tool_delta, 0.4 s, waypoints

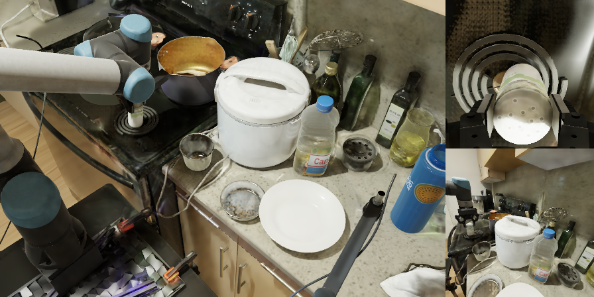R -259 823 927, -17 98 12, -60 0 -80, 42. Camera 925, 0 74 67, 100 0 0

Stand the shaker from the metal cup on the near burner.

R500500501500500500528
